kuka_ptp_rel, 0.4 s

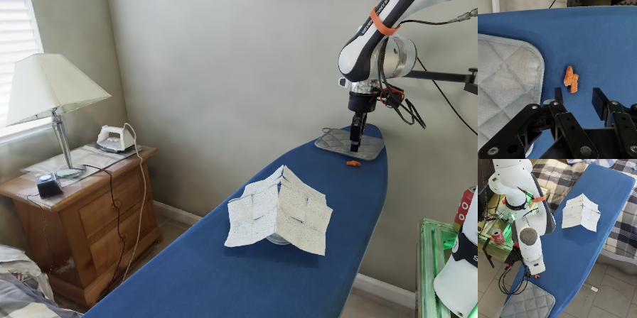R joints -19 -1 -31 -144 -3 143 -48, 296 -358 54, -1 0 -100, -1 100 0, 40. Camera 192 590 429, 43 -80 -43, -88 -47 -1

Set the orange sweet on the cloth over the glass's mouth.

PTP_REL {A1 -0.01, A2 3.77, A3 0.06, A4 -0.46, A5 3.38, A6 3.74, A7 -2.61}
GRIP(40.5)
